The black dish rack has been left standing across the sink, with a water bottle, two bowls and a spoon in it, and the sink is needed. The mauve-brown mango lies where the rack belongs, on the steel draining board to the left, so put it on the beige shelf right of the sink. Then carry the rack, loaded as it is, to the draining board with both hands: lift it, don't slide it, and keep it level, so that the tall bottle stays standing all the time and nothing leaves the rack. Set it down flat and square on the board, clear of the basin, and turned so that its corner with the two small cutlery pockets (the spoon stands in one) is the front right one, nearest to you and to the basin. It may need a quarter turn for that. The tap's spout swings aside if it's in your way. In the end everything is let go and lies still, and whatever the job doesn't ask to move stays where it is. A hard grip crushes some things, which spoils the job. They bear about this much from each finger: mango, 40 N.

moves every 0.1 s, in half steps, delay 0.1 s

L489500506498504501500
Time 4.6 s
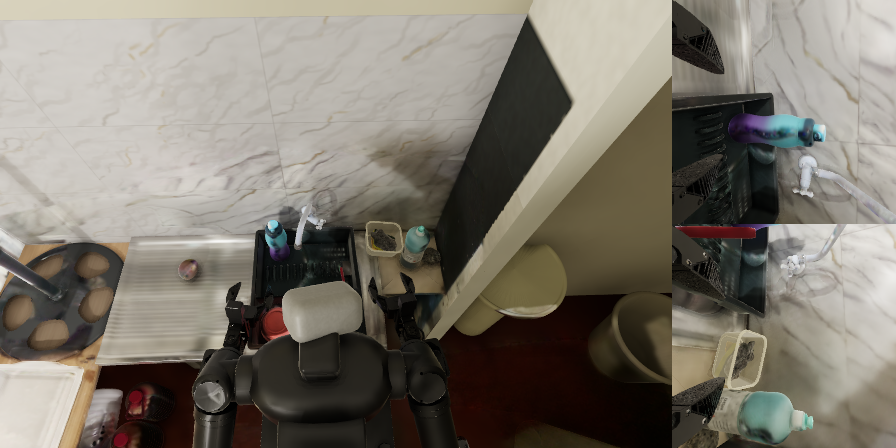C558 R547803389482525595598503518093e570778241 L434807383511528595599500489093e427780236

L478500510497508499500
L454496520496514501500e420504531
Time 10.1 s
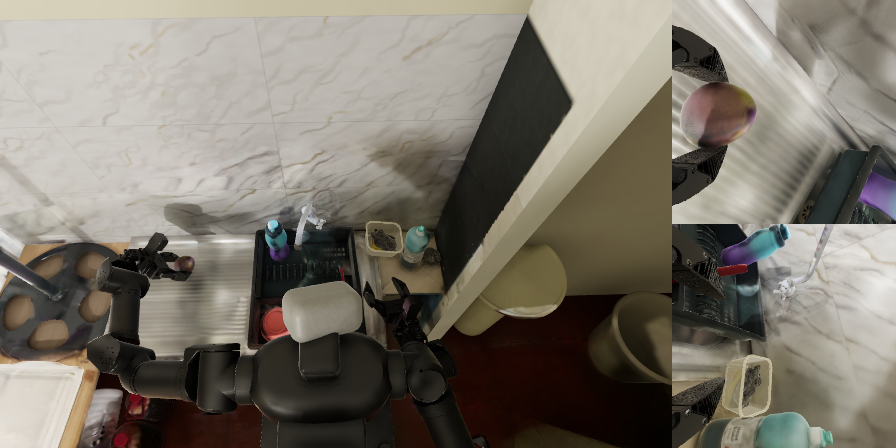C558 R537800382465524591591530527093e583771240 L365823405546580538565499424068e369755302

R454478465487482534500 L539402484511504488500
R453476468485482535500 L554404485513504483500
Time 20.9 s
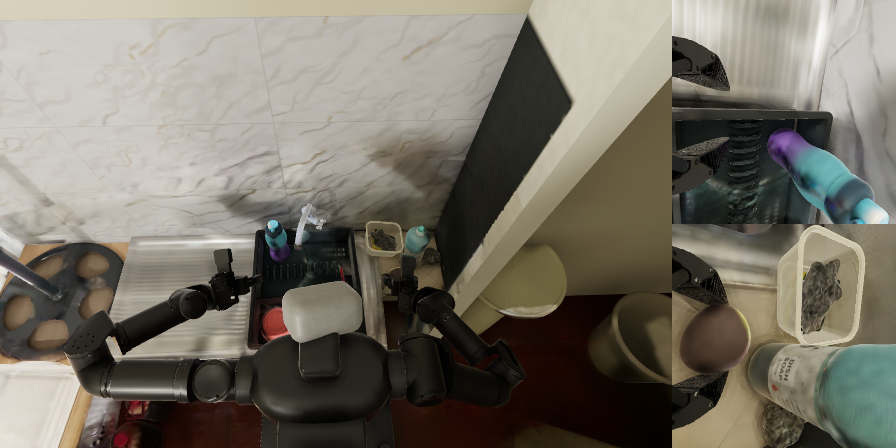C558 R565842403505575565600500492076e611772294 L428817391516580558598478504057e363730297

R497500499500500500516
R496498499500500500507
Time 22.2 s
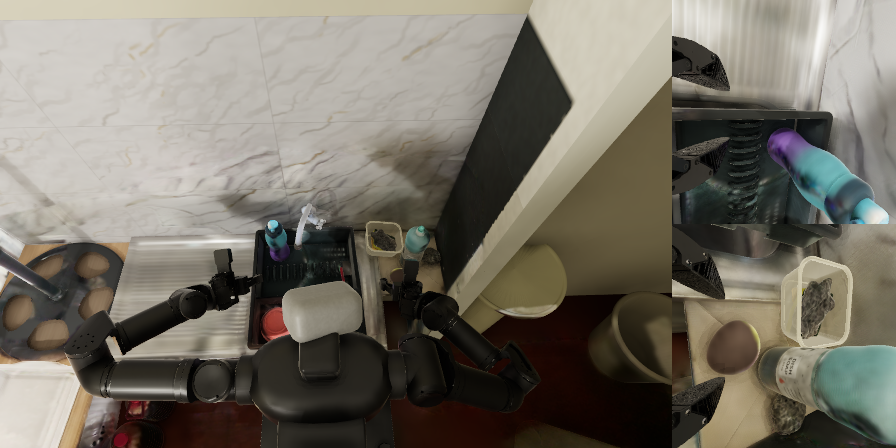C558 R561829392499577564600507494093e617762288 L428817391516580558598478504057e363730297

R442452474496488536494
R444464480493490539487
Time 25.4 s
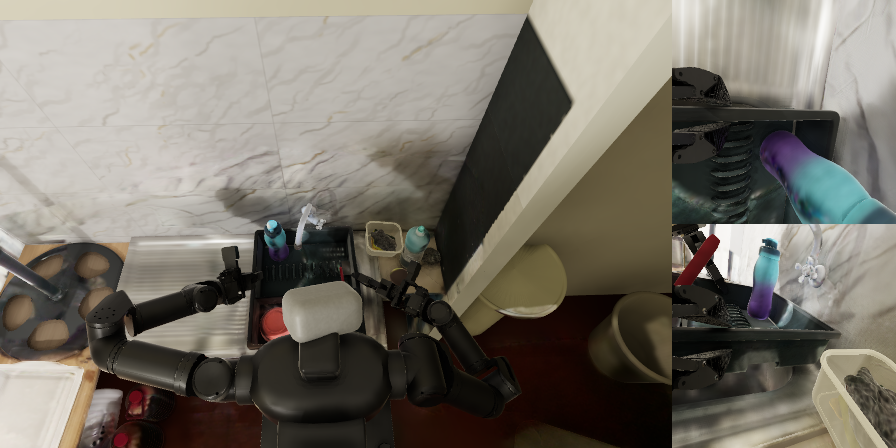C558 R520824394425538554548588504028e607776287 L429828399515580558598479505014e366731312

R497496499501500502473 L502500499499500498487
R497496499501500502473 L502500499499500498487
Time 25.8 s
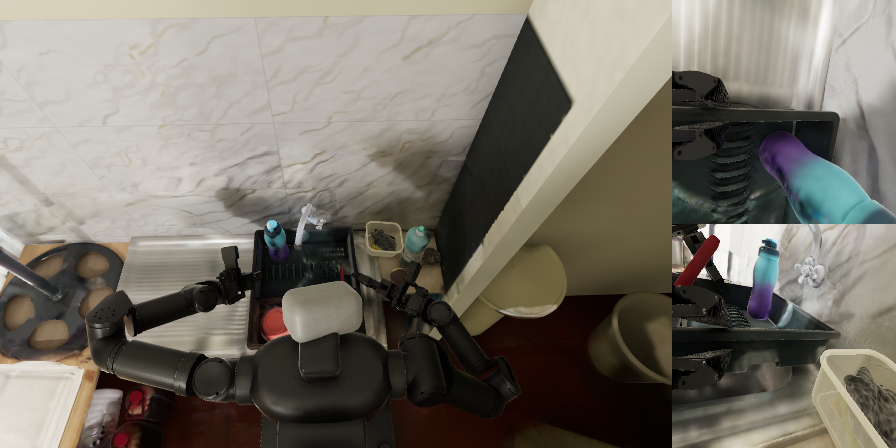C558 R520824394425538554547588504028e607776287 L429828399515580558597478505014e366731312

R497486499 L502490499
R497474499500500500475 L503476501
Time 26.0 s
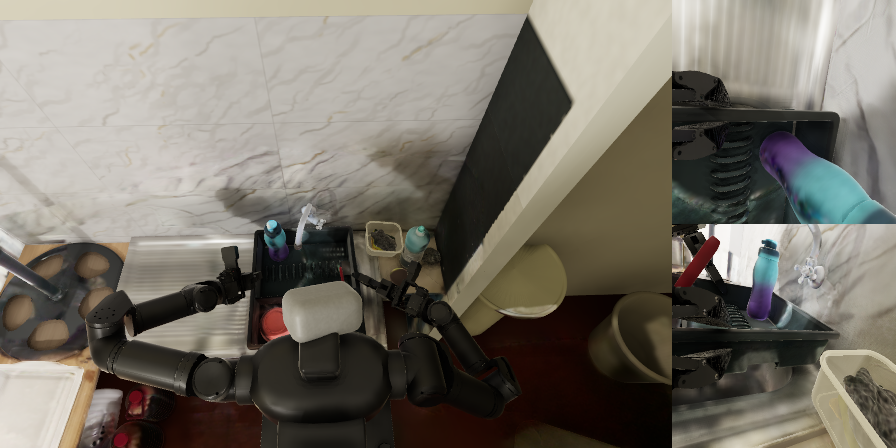C558 R520823394425538554547588504023e607776286 L429828399514580558598479505014e366730311

R497466499500500500478 L505464502
R496460501501500502483 L509454507
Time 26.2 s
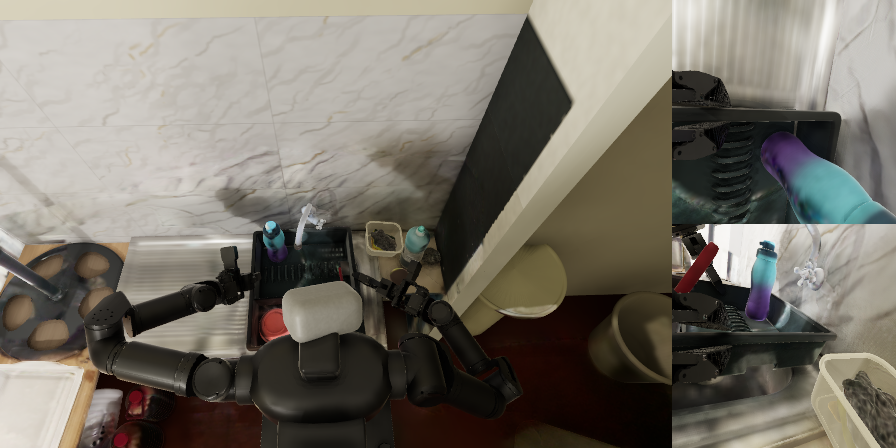C558 R520820393425539554548588503017e608775286 L428826397514582556598480506014e365730310

R499458503501500502484 L511448513505502496490
R499464503503500501484 L511456513505502496490
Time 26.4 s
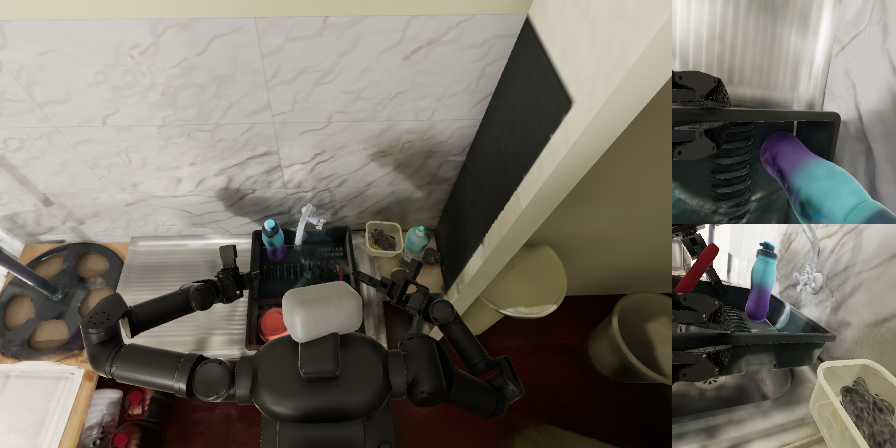C558 R520817393425539554547588503017e608774286 L428824397514582556598479506014e365729309

R499474503 L510464511506502498490
R497486499 L510476509
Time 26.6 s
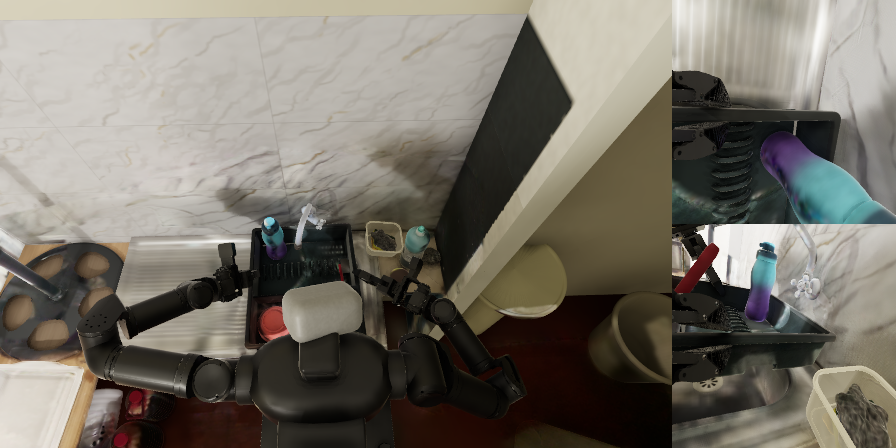C558 R520815394425538554547588504017e609774286 L428821398514581557598479506014e364729308

R498490501 L510482509
R498492501 L510484509
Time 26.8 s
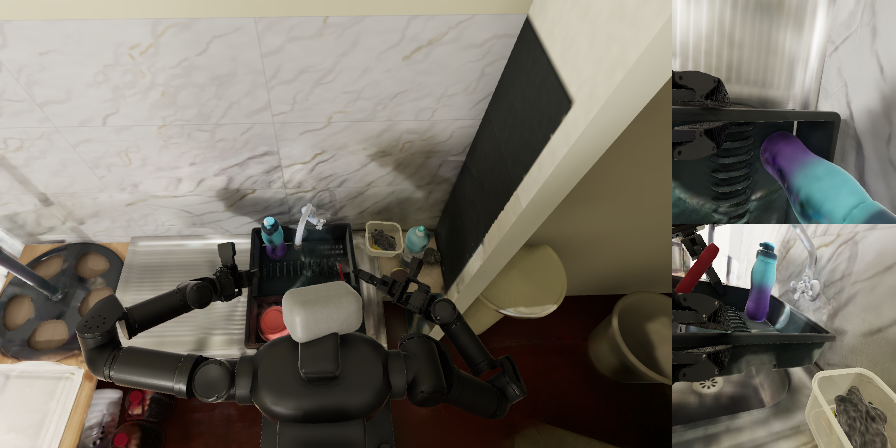C558 R520815393425538554547588504017e609774286 L428821398514581557598479506014e364729307

R498492501 L510484509
R498492501 L510484509
R498494501 L510484509
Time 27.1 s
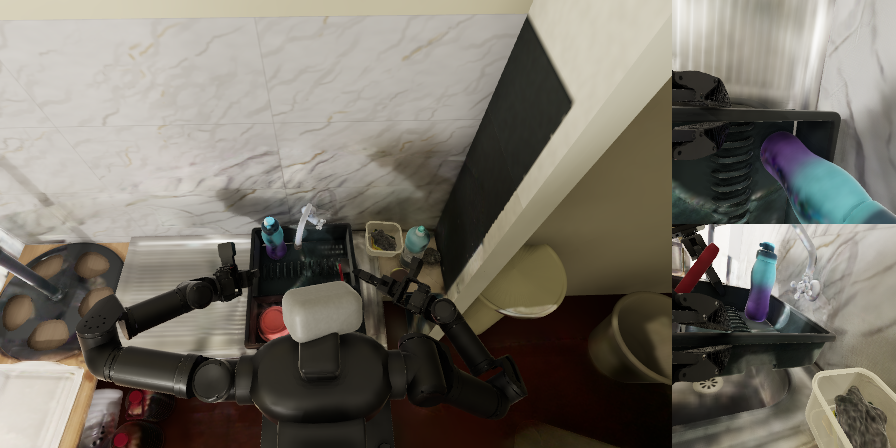C558 R520814394425538554547588504017e609774286 L428821398514581557598479506014e364729307

R497496499 L509488507
R497496499 L509488507
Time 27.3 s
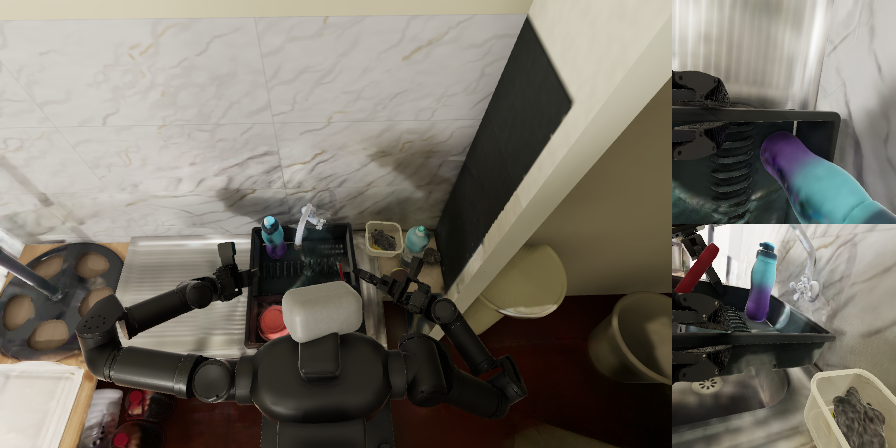C558 R520814394425538554547588504017e609774286 L428821398514581557598479506014e364729307

R497496499 L509488507
R489496500 L500488506
R481496500 L494488506
R466496499 L479488507
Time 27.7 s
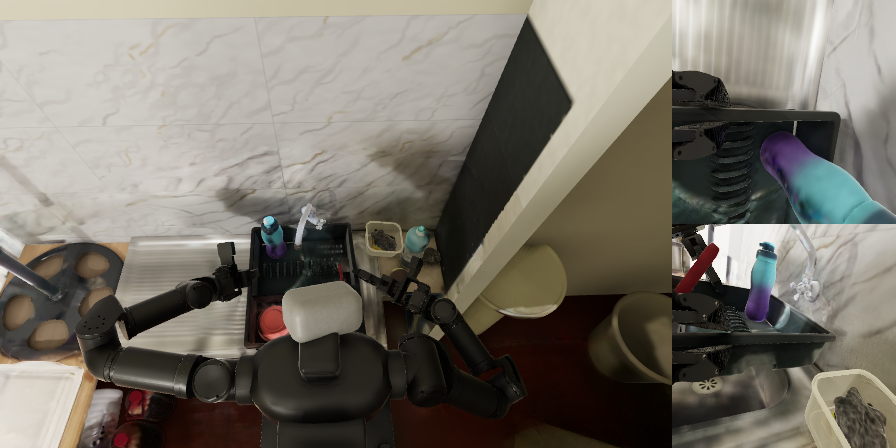C558 R519814394425538554547588504017e608774286 L427821398514581557598479506014e364729306

R457496498 L469488507
R442496497 L454488508
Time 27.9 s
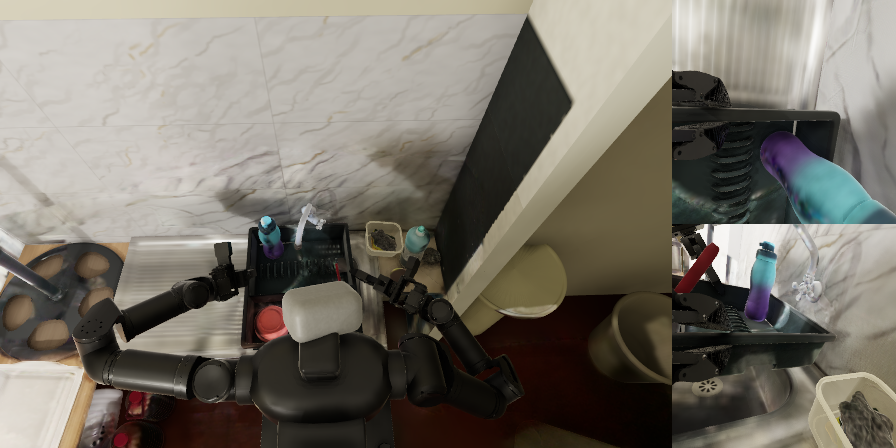C558 R514815394425538554548588503017e606777287 L422821398514581557598479505014e363729302

R431494497 L443488507
R414492497 L427488509
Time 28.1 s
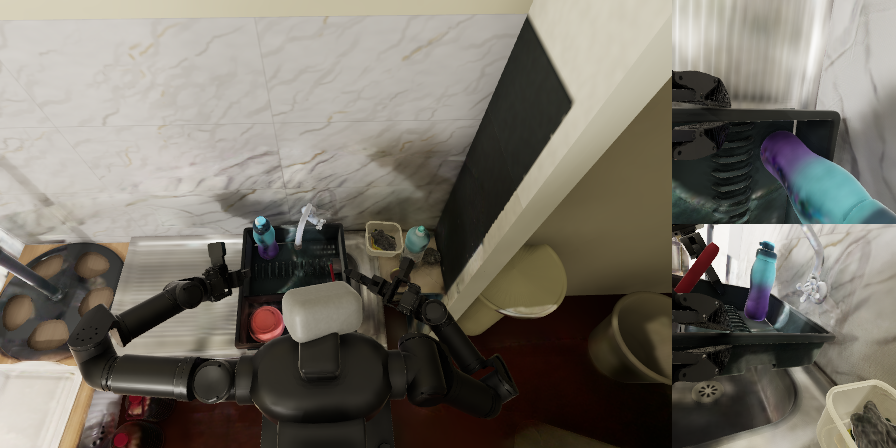C558 R509815393425538554548588503017e603780287 L417821397515581557598479505014e363730299

R403492496 L416488509
R396492494 L408488509
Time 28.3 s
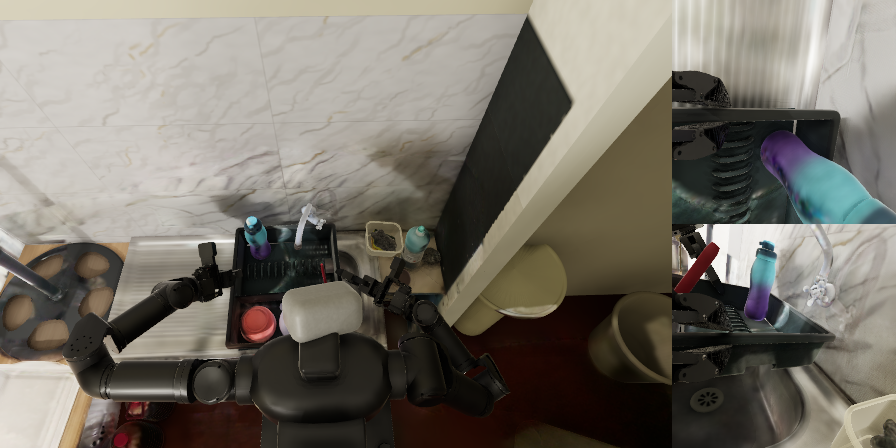C558 R500815393426539555548588503017e598784289 L408821397515581557598479505014e362731294

R394492495 L406486510
R394492493501500502490 L406486510503500497490
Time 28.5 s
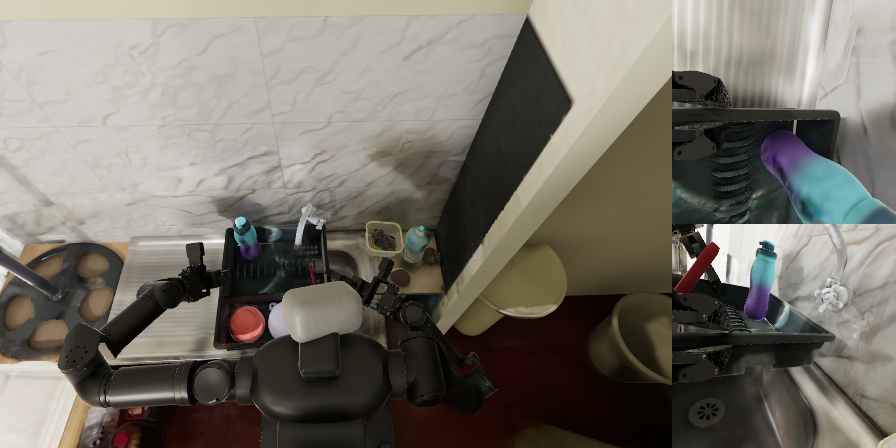C558 R491815393426539555548588503017e592789290 L399821397515581557598479504014e362731290

R394492493 L406486510
R394494493 L405488508
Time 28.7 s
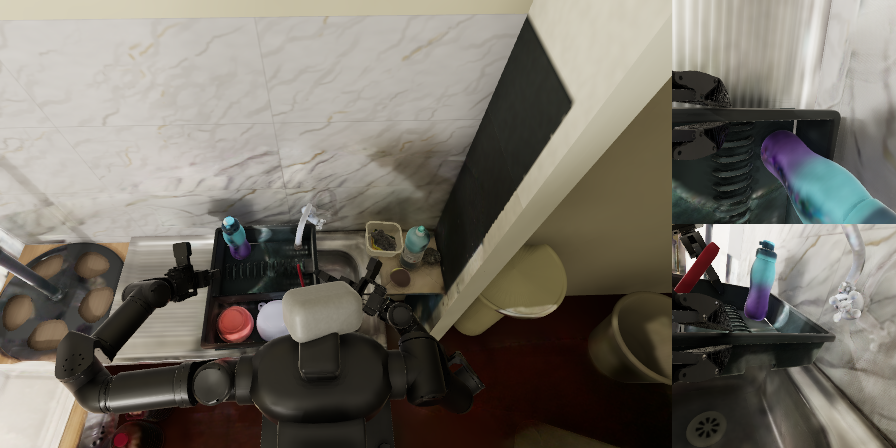C558 R478815393426539555548588503017e583794292 L386821397516581557598478504014e362732287

R394494495 L405488508
R394494493 L405488508502500499490
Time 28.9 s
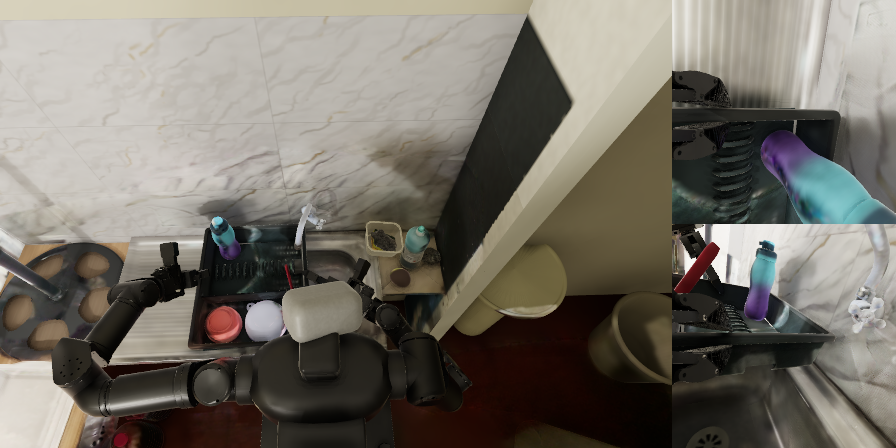C558 R471815392426539555548588503017e577796294 L379821397516581557598478504014e362732287

R394494493 L406488510
R392494494 L404488511
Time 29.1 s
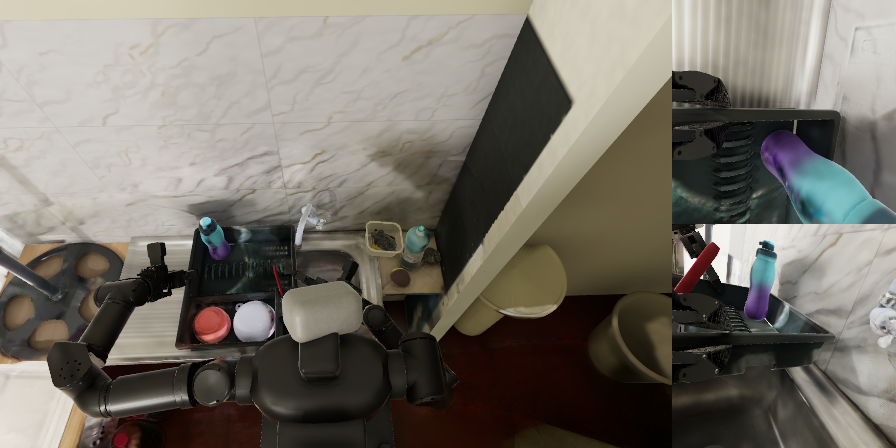C558 R461815392426539555548588503017e569798295 L369821397516581556598479503014e362732287

R394494493 L404488511
R393494491 L406488510
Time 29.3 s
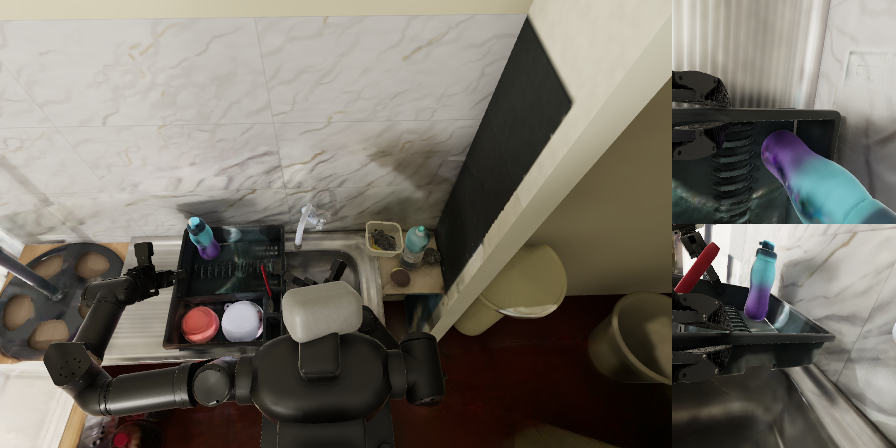C558 R448814392426538556548588503017e559800297 L356820397516581556598478503014e362731289

R393494491501500502490e440500540 L406488510504500499490
R393496491e444496545 L405492508
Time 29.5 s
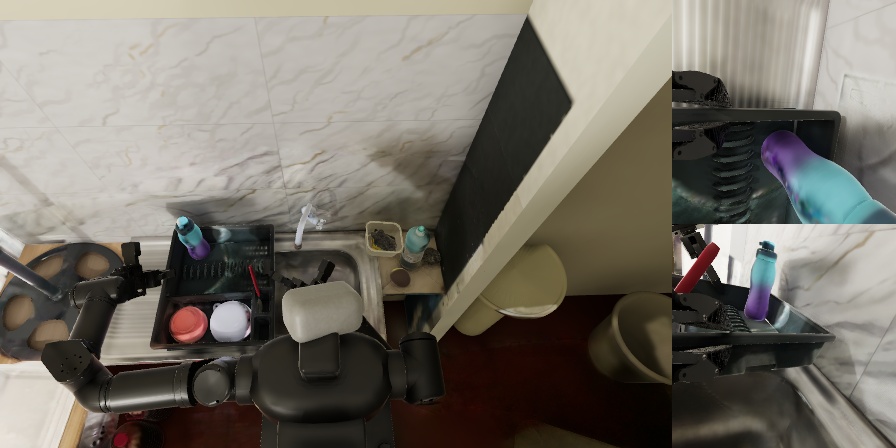C558 R441814392426538556547588502017e554800300 L349820397516581557598478503014e362731291

R395496491 L406494506
R404500492 L415500505
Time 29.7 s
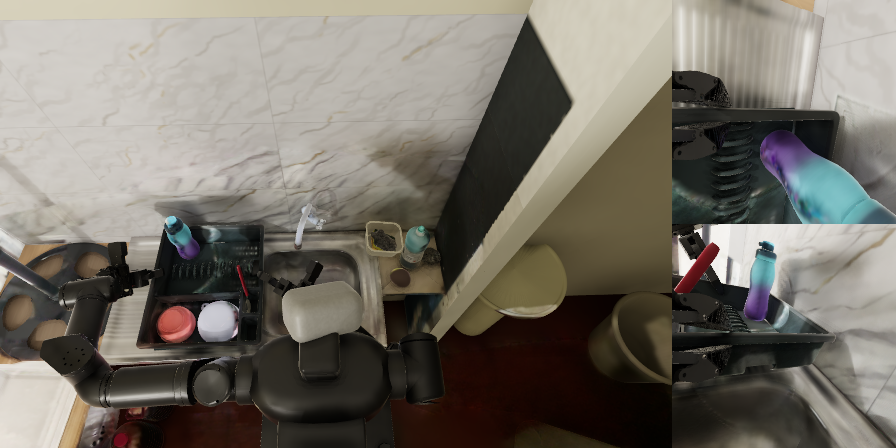C558 R431814392426538556547588502017e548799304 L339820397517580557597478503014e362730294

R412506491 L424504508
R427510492e483478583 L438510505
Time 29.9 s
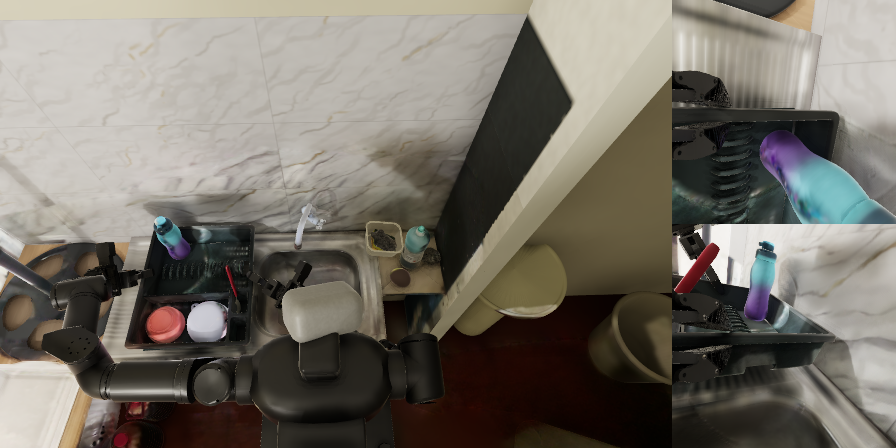C558 R423815391427538556547589501017e544798309 L331820397516580557597478503014e363729299

R438512492e489470589 L448514504500502500490
R451516492 L463518503
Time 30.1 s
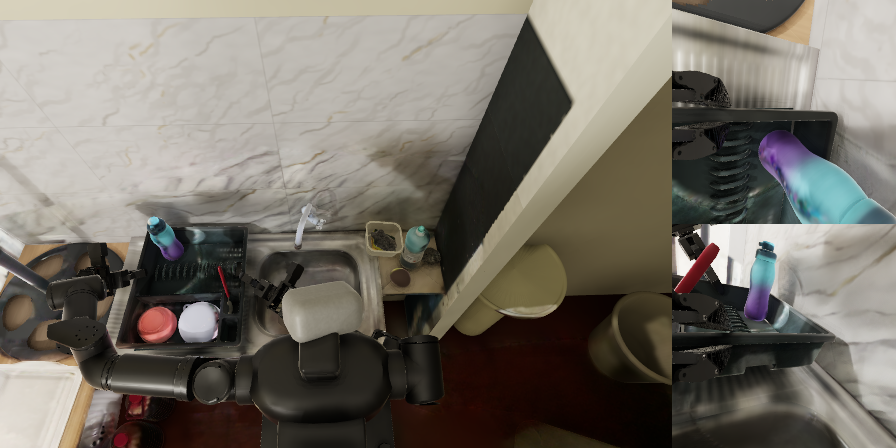C558 R417817391427538556546589500017e543796316 L325822397517580557597478503014e364729305

R462516494 L473522503
R476518493503498497490 L489524504
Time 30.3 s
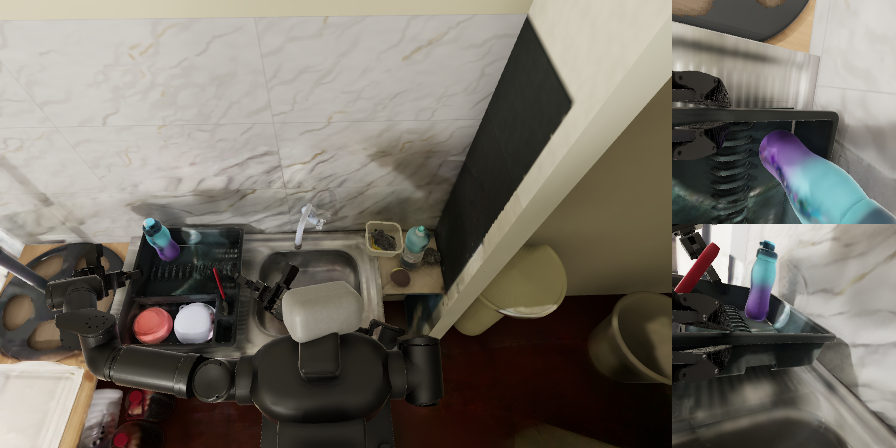C558 R414819391426538556547588501017e542793322 L322824397517580557598478502014e365730309

R486516496 L498524505
R490514497 L502520506
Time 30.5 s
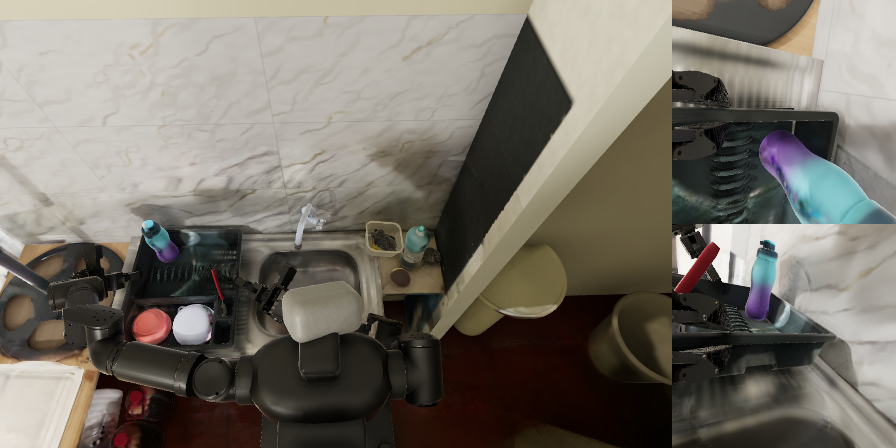C558 R413822391427539556548588501017e542792325 L321827397516581557598478503014e366732311

R493510498 L504518505
R495508498 L506512504
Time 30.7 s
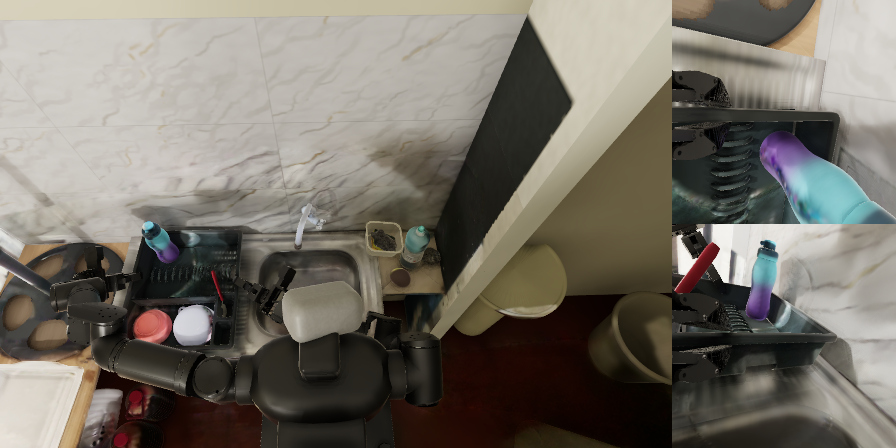C558 R412822390426538556547588502017e541791326 L321828397516580557598479503014e366733312

R497508499 L508510504501502496490
R497508499 L510506503
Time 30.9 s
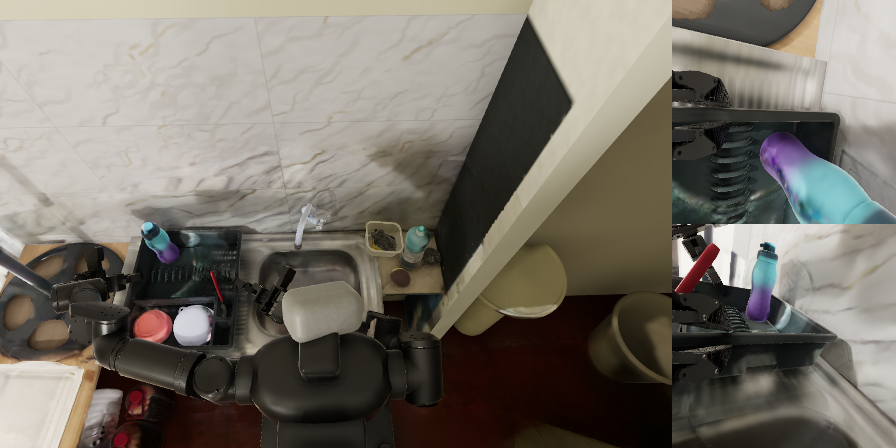C558 R412822391426537556547588503017e541791326 L320829398517580558597478503014e367734313

R499510496e498492513 L510508503
R499510496 L510508503
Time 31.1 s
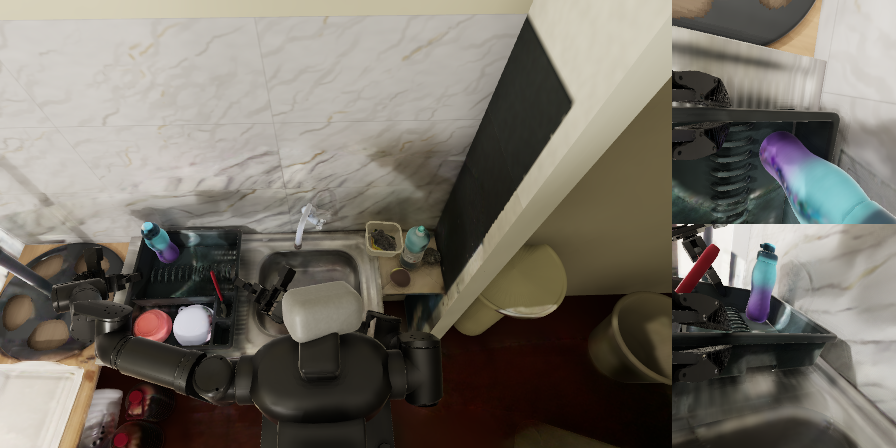C558 R412822391426537556547588502017e541791327 L320829398517580558597477502014e367734314

R499510496 L511506500
R499510496 L511506500
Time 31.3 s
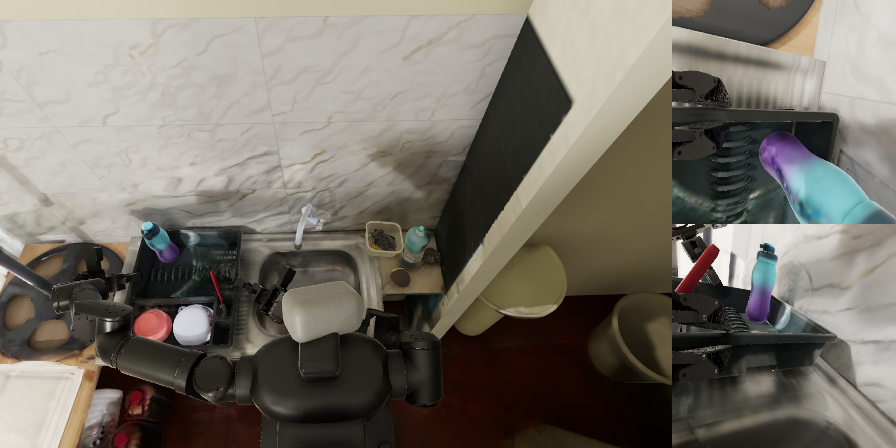C558 R412822391426537556547588503017e541790328 L320829398517580558597477502014e367734314

R499510496 L511506500
R501510496 L511506500
R501510496 L511506500
R501510496 L511506500
R501510496 L511506500
R501510496499498496540 L511506500499502498540
R501510496499498496540 L511506500499502498540
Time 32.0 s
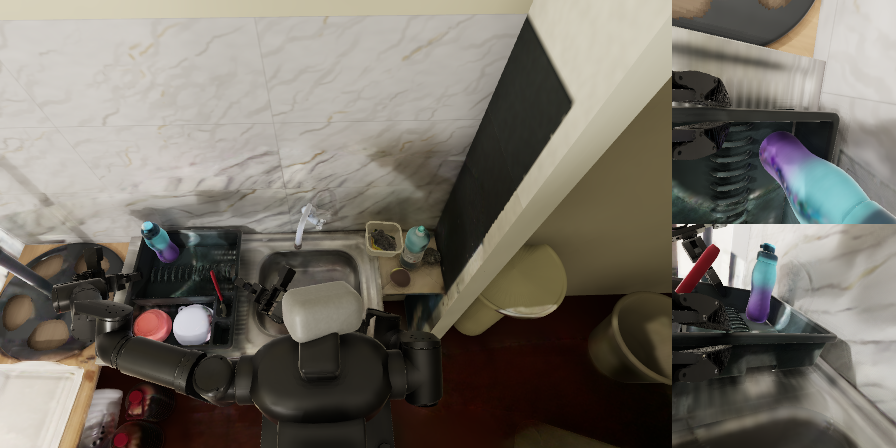C558 R412822391426537556547588503021e541790328 L321829398518580558597477502018e367734314

R501508497501500496535 L508506499499500498537
R504504505501502497516 L494502496498498501520
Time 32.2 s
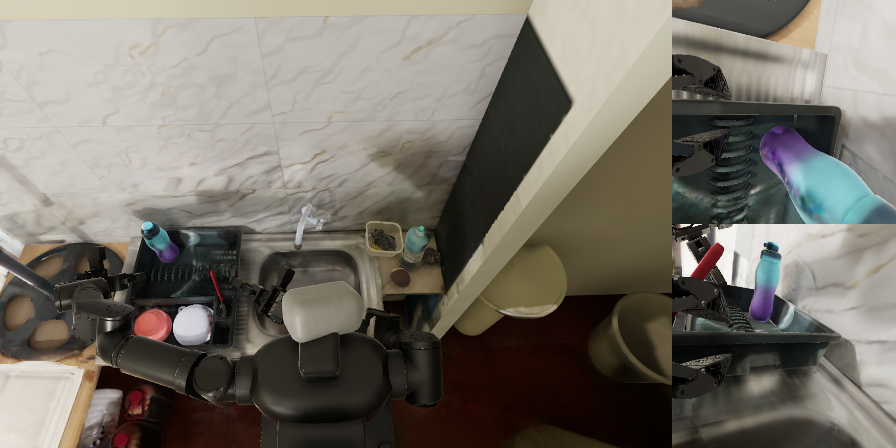C558 R411823390426538555548588503052e541790328 L323830399519579558597476501048e367734315

R501502504500502500505 L494500496499498503508
R503504503 L495500498
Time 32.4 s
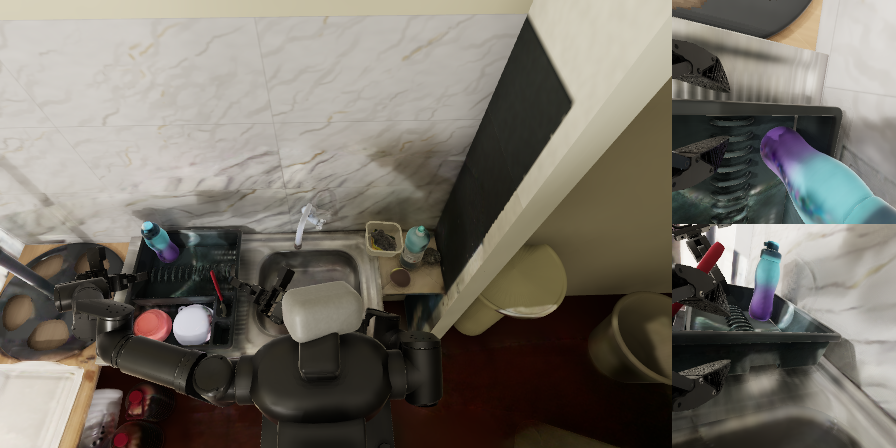C558 R411823390426538556548588503056e541790328 L322830398518580557597477502055e367734314

hold
hold
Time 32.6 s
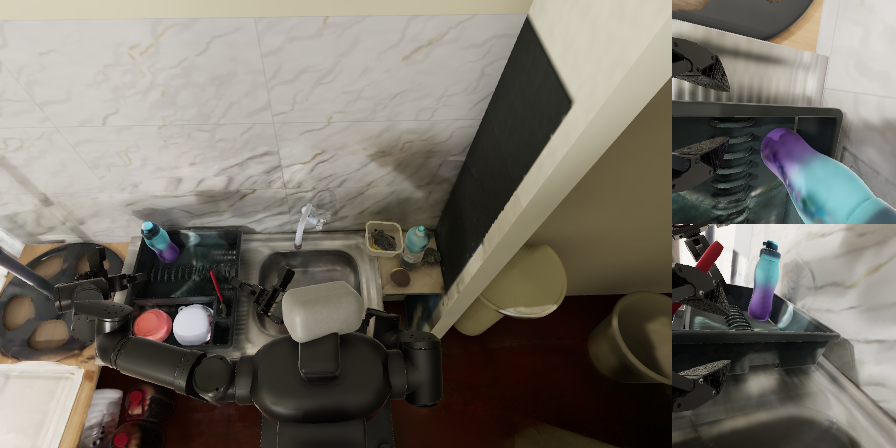C558 R411823390426538556548588503056e541790328 L322830398518580558597477502055e367734314

hold
R509496495 L498492494
R515492488 L495484487
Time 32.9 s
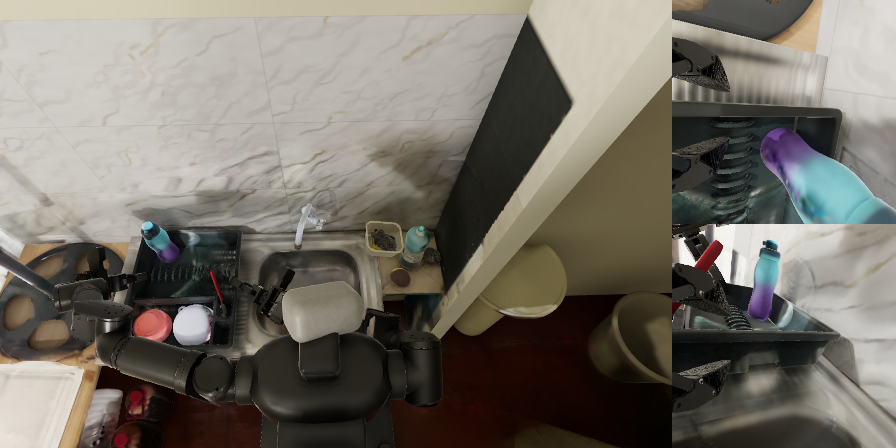C558 R412823390427538556548588503056e542791327 L322829398518580557597477502055e367733313

R529484475 L491464475
R542478464 L488450466
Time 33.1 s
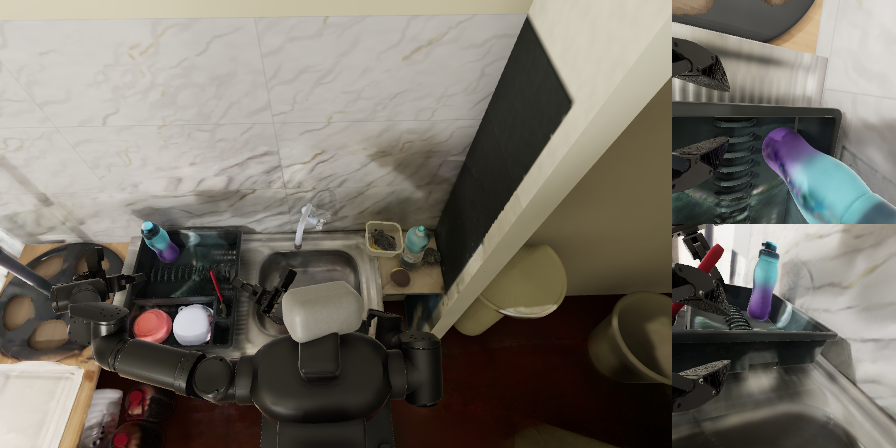C558 R415822388427538556548588502056e545791327 L321827395518581556597477502055e365732309

R547474458 L487442469
R547472458 L489440470
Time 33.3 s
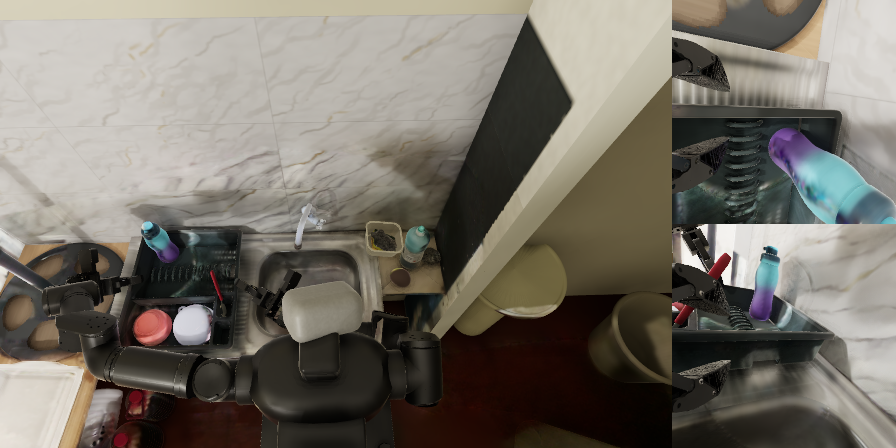C558 R420819385427539557548588502056e550792326 L319822390517581556597478502055e364730304

R533480467 L496452482
R522488477 L497464492
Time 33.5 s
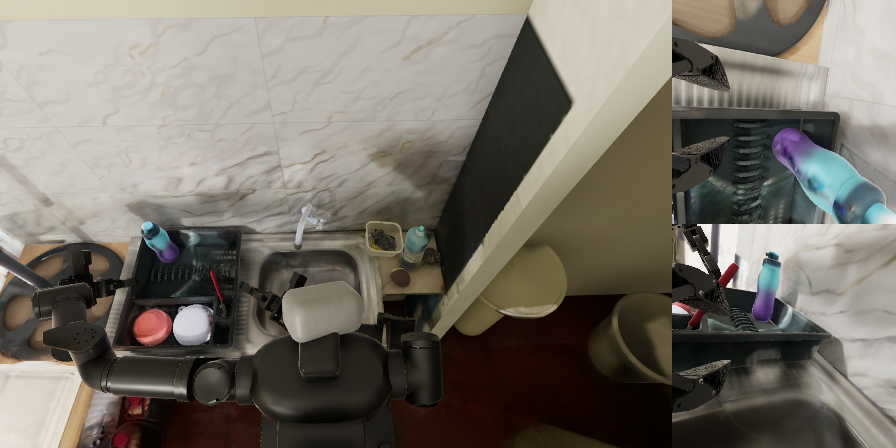C558 R424817381427538556548588502056e555793325 L318817387517581557597477503055e363729299

R510494486 L502480499
R504498494 L501490502
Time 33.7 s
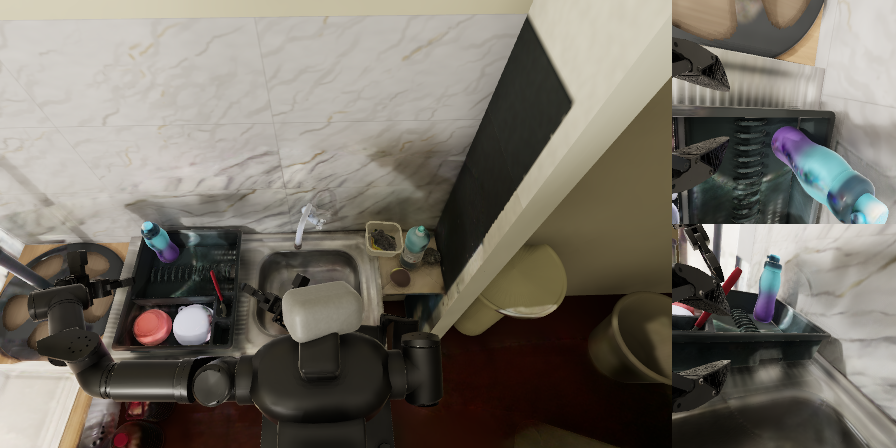C558 R425816380427538556548588503056e556793324 L318815387518580557597477502055e362729297

L501496504
hold
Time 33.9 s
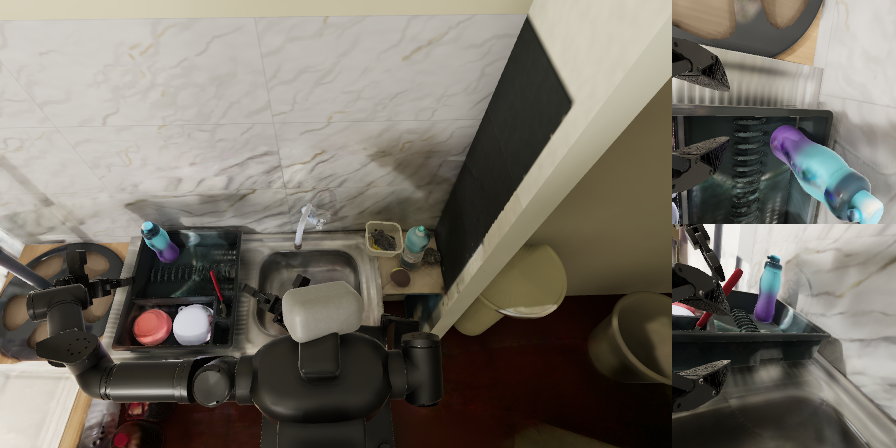C558 R425816380427538556548588503056e556793324 L318815387518580557597477502055e362729297

hold
hold
